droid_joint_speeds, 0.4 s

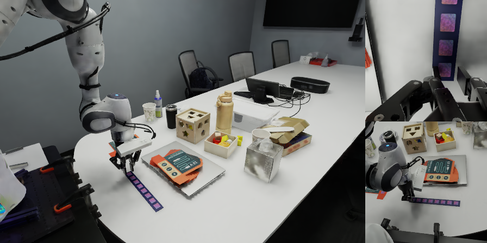R joints 13 44 2 -139 28 183 -105, 413 74 28, 0 0 -100, -100 0 0, 30. Camera 123 -661 629, 57 69 -44, 77 -64 -2

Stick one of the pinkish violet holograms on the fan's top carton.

[-0.01, 0.04, 0.01, 0.02, 0.00, 0.01, 0.00, 0.66]
